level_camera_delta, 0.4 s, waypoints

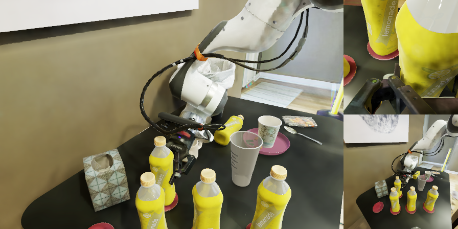R -51 473 499, -48 54 -69, -82 -1 57, 61. Camera 564, -2 46 89, 100 5 0

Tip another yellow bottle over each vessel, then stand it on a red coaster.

R499500499500500500467
